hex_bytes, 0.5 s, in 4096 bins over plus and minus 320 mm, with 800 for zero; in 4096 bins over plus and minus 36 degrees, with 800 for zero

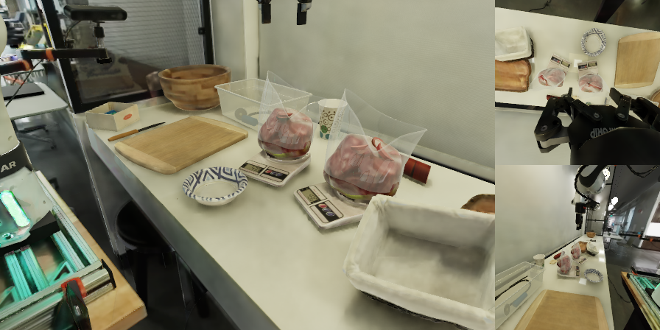R 70 54 697, 0 100 -1, -69 0 72, 89. Camera 416, -2 47 88, 100 3 0

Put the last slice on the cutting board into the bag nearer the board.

done
